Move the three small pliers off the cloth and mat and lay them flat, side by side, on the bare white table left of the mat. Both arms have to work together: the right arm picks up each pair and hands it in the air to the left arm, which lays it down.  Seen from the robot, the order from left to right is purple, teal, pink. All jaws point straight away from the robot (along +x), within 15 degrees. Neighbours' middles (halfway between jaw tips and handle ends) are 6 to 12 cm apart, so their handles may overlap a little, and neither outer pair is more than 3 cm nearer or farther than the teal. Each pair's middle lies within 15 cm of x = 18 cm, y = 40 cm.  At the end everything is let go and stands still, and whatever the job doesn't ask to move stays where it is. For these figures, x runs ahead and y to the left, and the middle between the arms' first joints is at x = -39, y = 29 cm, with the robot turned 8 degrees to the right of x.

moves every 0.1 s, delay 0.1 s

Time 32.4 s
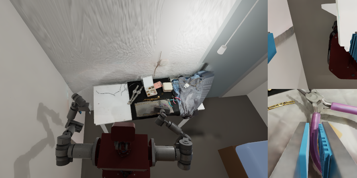C558 R573823402510577563599500485009e610784312 L394805368498600499600502501074e379775329

R483465491
R480465490
R479466489
R488481494
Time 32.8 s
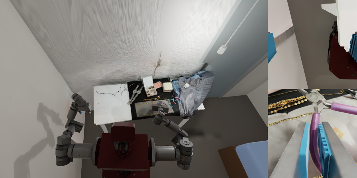C558 R564805397510577564599499485009e604782320 L394805368498600499600502501074e379775329

R497495499
hold
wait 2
R491502500499497498492e495499503
R468507498497490492492e481496511
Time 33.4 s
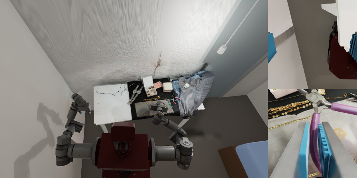C558 R562804397509577564599500486009e600781323 L394805368498600499600502501074e379775329

R442510495497481485492e464492518
R426507492498475479492e451488521
R421502489500472474492e442483521
R425494488504473472492e441479516
